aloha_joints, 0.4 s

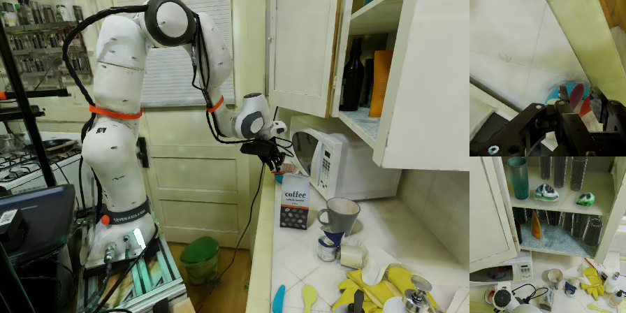R joints -13 15 14 -137 -18 173 -4, 585 37 104, 35 2 -94, -33 94 -10, 29. Camera 6 -685 529, 44 82 -37, 88 -48 -4
[-0.221, 0.264, 0.240, -2.390, -0.309, 3.017, -0.068, 0.33]

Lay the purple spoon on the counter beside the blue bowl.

[-0.103, 0.375, 0.121, -2.353, -0.367, 3.122, 0.007, 0.25]
